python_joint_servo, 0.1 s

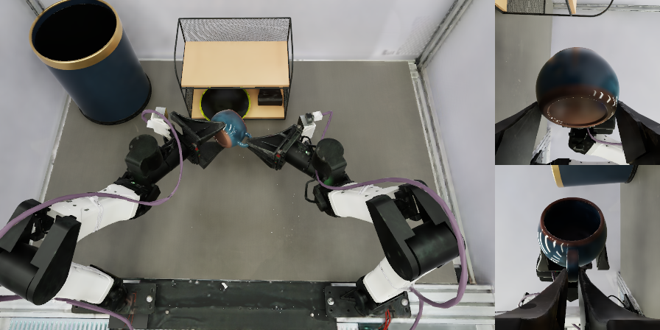R joints 24 98 34 64 -30 95, 341 -30 197, 59 81 -1, -9 5 -99, 12. L joints -25 89 35 49 19 -88, 356 52 202, 72 -68 -10, 8 -6 99, 82. Camera -33 -31 906, 40 2 -91, 1 -100 -1
right.servo_j([0.416, 1.714, 0.600, 1.111, -0.527, 1.654])
right.gripper.move(0.012)
left.servo_j([-0.429, 1.561, 0.603, 0.854, 0.336, -1.538])
left.gripper.move(0.082)

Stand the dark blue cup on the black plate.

right.servo_j([0.414, 1.713, 0.601, 1.124, -0.530, 1.654])
right.gripper.move(0.000)
left.servo_j([-0.432, 1.557, 0.600, 0.852, 0.338, -1.538])
left.gripper.move(0.088)
